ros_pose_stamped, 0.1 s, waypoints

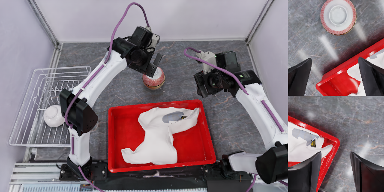R 299 -212 199, 52 30 -80, 50 -87 0, 56. L 388 41 217, 46 -25 -85, -49 -87 -1, 84. Camera -152 15 957, 48 3 -87, 0 -100 -3
right_pose: {position: {x: 0.2988, y: -0.2117, z: 0.1989}, orientation: {x: -0.917, y: -0.243, z: -0.305, w: 0.082}}
right_gripper: {position: 0.0558}
left_pose: {position: {x: 0.3880, y: 0.0412, z: 0.2165}, orientation: {x: 0.930, y: -0.248, z: 0.264, w: 0.065}}
left_gripper: {position: 0.0843}

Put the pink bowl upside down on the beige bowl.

finished: true
